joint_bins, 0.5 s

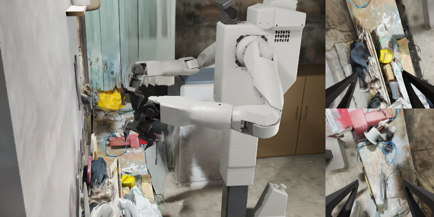R joints -37 -50 43 101 13 -44 70, 601 -207 183, 24 28 -93, 96 -19 19, 89. L joints 18 66 -23 -102 -11 1 68, 573 384 213, 32 -32 -89, -89 22 -40, 89. Torso joints -108. Base. Camera 575 1847 906, -8 -94 -34, -100 8 0

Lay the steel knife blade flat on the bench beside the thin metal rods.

128 128 128 128 128 128 128 250 128 128 128 128 128 128 128 253 128 138 126 128
